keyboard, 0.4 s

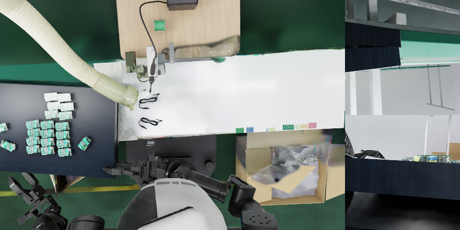R -289 1092 -410, -100 7 6, 8 99 7, 31. L -717 1126 -448, -64 8 76, 2 -99 12, 92. Camera 1176, 0 99 -16, 100 0 0

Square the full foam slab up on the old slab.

R> x17 L> f4 w18 x1
